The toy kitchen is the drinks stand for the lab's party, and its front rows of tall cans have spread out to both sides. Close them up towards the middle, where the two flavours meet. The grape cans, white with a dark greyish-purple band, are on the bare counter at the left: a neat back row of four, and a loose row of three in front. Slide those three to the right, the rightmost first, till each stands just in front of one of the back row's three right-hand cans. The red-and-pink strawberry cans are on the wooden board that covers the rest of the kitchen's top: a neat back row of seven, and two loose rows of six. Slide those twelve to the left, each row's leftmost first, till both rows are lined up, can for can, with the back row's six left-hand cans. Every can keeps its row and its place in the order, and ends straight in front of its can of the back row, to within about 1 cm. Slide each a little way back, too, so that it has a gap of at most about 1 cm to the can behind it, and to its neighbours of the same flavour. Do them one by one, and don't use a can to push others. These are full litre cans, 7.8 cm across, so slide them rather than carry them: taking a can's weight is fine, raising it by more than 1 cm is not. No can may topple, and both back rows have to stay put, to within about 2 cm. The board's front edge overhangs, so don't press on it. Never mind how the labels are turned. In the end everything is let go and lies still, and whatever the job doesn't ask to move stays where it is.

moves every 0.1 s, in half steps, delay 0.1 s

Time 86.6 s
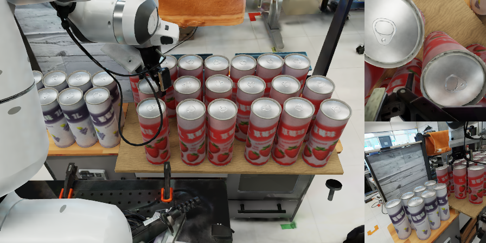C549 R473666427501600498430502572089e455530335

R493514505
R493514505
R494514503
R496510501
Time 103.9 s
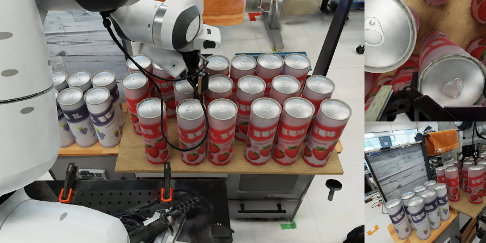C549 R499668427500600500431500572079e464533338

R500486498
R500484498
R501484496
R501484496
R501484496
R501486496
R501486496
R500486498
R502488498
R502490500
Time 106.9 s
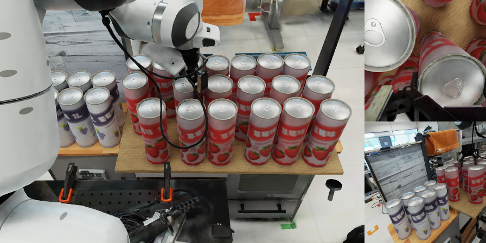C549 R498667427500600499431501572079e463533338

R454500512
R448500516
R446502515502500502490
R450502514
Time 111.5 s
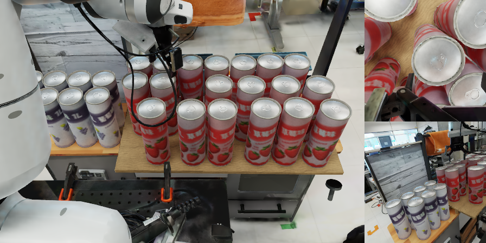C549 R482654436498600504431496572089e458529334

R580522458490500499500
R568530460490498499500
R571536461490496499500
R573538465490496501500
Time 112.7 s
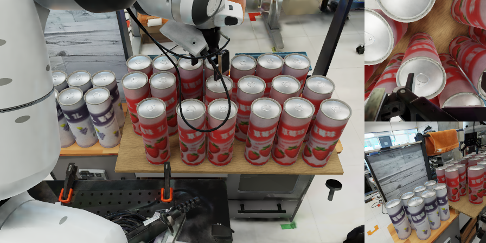C549 R514653430501600503432499574089e467531334

R523544481491496505500
R518542482493496505500
R516542482493496505500
R517542480493496505500
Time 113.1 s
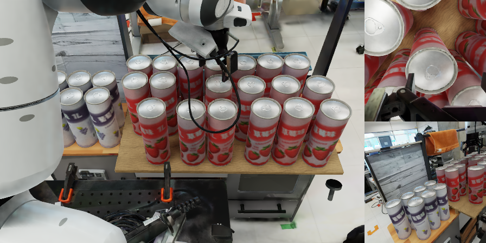C549 R518654430502600503432499573089e469532335

R512542481493496505500
R510542481493496505500
R510540481493496505500
R508540481493498505500
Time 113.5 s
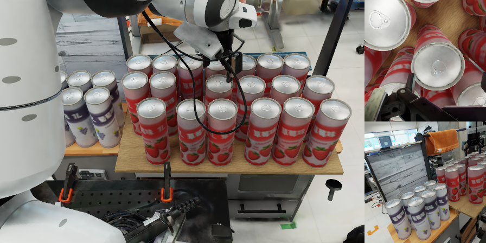C549 R521655430502600503432499573089e470533335

R506540481491498505500
R502540482491498505500
R498540482493496505500
R496540483493496505500
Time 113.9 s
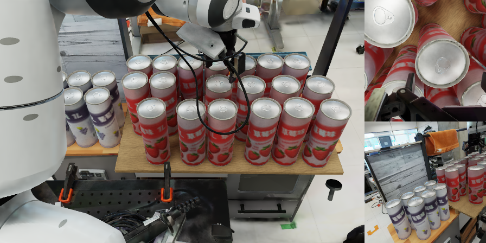C549 R523655429502600503432499574089e471533336

R494538481493496505500
R494538483493496505500
R494538483493496505500
R496534485494498503500
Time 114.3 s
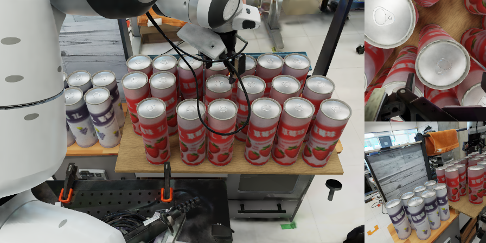C549 R523656429501600502432499573089e471534336

R497524490
R499510496
hold
R498494502
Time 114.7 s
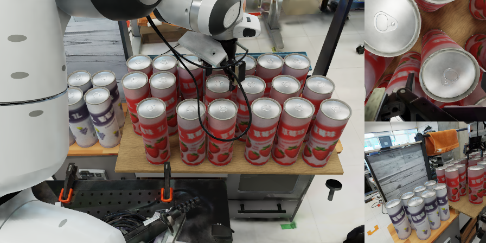C549 R523660427500600499431500573089e471535338

R498494502
R498496498
R498498498
R499498496
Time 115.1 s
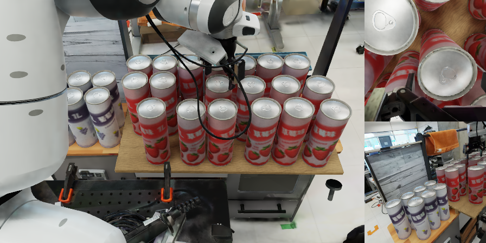C549 R523660428500600499431500572089e471535338

R499498496
hold
hold
hold
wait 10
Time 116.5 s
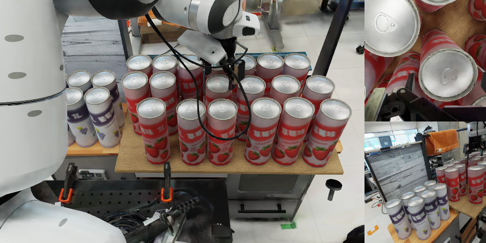C549 R522660427500600499431500572089e471535338

hold
R500504502
R500506502
R499510504
R501514504
R501518506
R501522508
R503526508
R503530510
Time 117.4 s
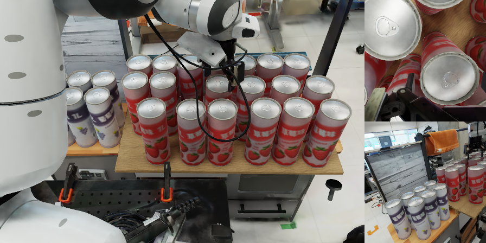C549 R522661426499600498431501572089e471535338

R504528513
R504530513
R502532514
R502528514
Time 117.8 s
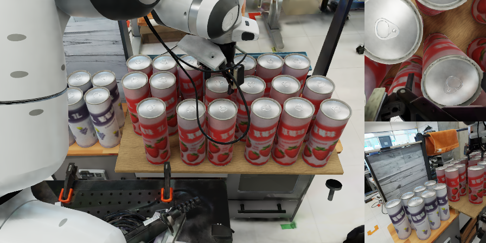C549 R522662425499600498431501573089e471535338

R502528514
R502528514
R502526514
R502524514
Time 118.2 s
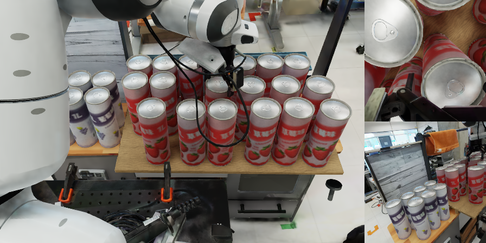C549 R522665425499600498431501573089e471536339

R502520514
R504518515
R504516515
R504516515
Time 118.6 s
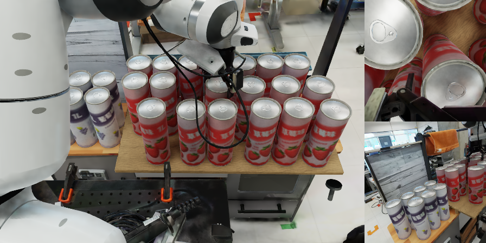C549 R522666425500600498431501573089e471537340

R502514512
R503510508
R503504506
R505500505
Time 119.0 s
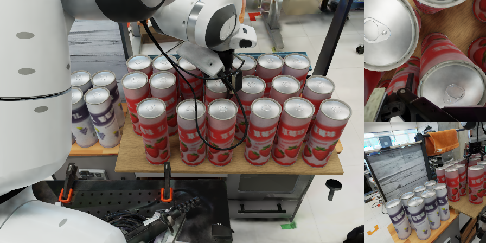C549 R522668426500600499431501573089e471538340

R505496505
R503496504
hold
hold
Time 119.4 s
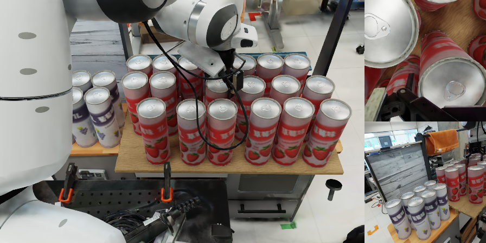C549 R522668427500600500432500573089e472538341

hold
hold
hold
R498498498500498500482
R498498498500498500482
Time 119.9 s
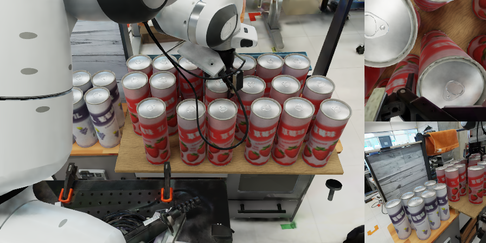C549 R522668427500600500431500573087e472538341

R498494498500500500485
R498490498500500500492
R498488498500500500492
R498486498500500500492
R498484498
R498484498
R498484498
R498484498
R498484498
R498486498
R498486498
R498486498
R500488498
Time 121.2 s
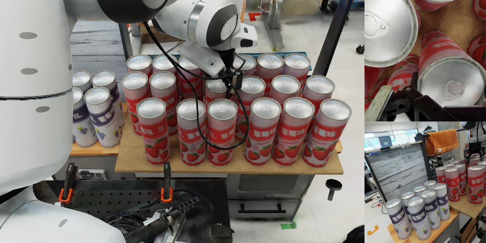C549 R522668427500600500431500572079e472538341

R500490498
R502490500
R502492502
R504492502
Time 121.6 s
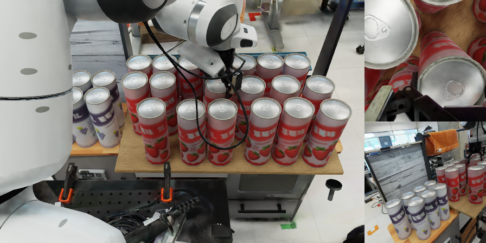C549 R522668427499600499431500572079e472538341

R504492502
R504492502
R504492502
R504492502
R504492502
R502494502
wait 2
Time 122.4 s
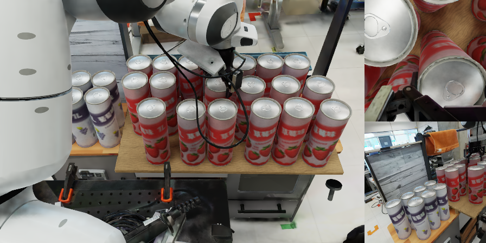C549 R522667427500600500431500572079e472538340

hold
R502504498
hold
R496502501
R487502504
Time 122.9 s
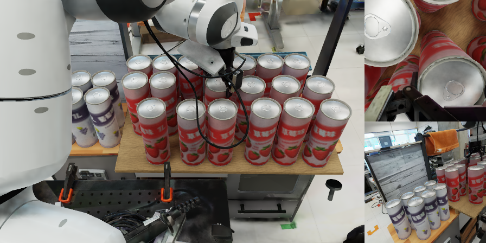C549 R522667427500600499431500573079e472537340

R473500509
R460500511
R448500514
R440498515
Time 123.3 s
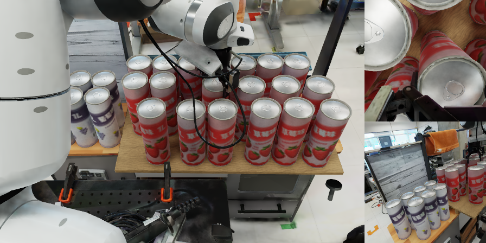C549 R519667428500600499430500571079e470537340

R437498516
R440498515
R456498511
R463498509
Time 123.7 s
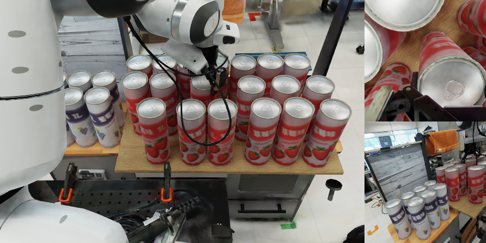C549 R510667430499600499429500571079e467536340

R469498508
R473498507
R475498507
R475498507
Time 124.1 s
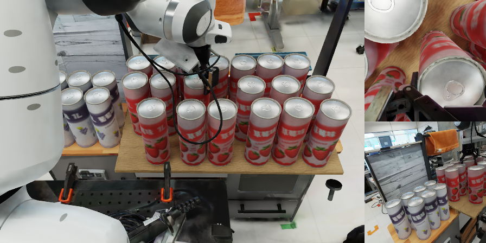C549 R506667430499600499429500571079e466536340

R477498507
R479498507
R481498508
R487498506
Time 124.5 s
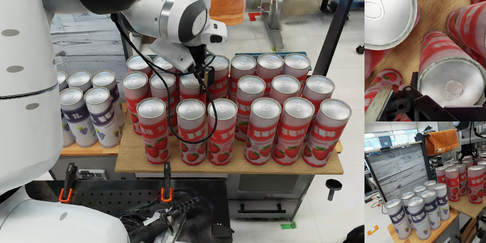C549 R503667431499600499430500571079e465536340

R489498505
R494500503
R494502503
R494504503
R496504503
R495504505
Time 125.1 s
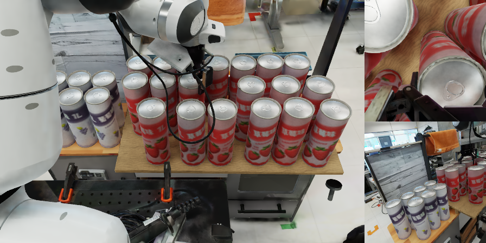C549 R502667431499600499430500571079e464536340

R495502505
R495502505
R495502505
R495502505
R495502505
R498502504
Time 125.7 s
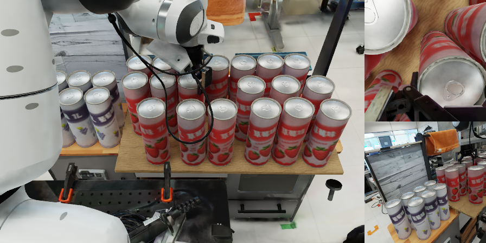C549 R502668431500600500430500572079e464536340

hold
hold
R504502501
hold
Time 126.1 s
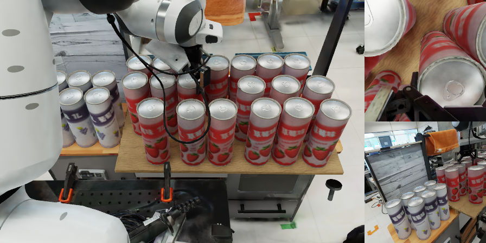C549 R501668432500600500431500572079e464536340

hold
hold
R498500502500500502514
R500498502500500502510
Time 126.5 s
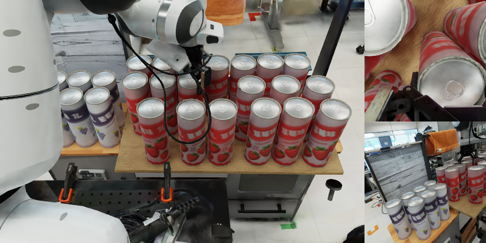C549 R501668432500600500431500573079e464536340

R500494502500500502510
R499500496
R496506487494500503500
R494510481492498503500
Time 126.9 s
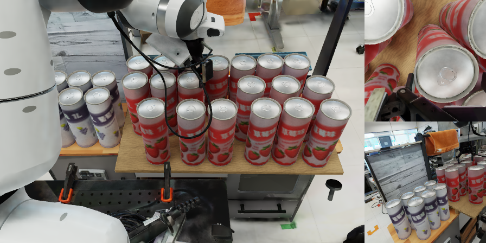C549 R502663434501600503431498573089e464534339

R493502479492498503500
R495492479492498503500
R495484479490500503500
R495480477490500503500
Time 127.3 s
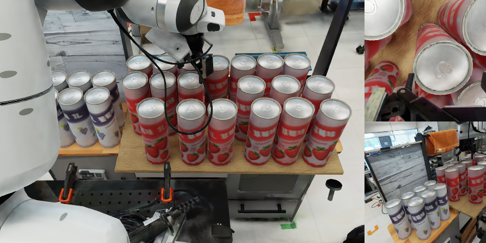C549 R502659435501600504431498573089e464533337

R511488475490500503500
R529498475490500503500
R558516471490500501500
R580530470490500501500
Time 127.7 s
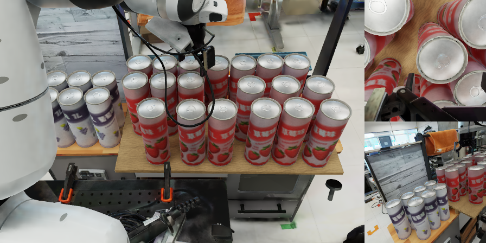C549 R504652434500600504432497573089e465530334

R570538473490496501500
R576544475490496503500
R579548480490494503500
R575550483490494503500
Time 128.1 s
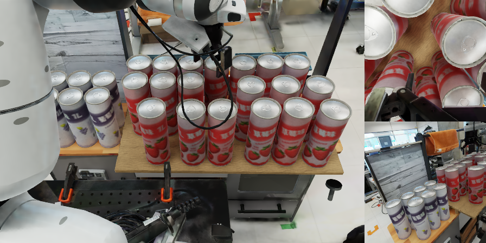C549 R515651431501600504433498574089e468530333

R583554484489494505500
R584556486491494505500
R572556489491496505500
R568556490491496505500
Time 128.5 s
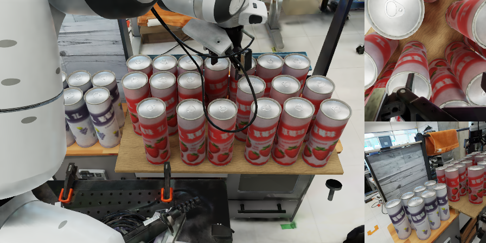C549 R528652428502600503432499574089e472533334

R555556493491496507500
R549554494493494507500
R533552496493494507500
R527550495493496507500
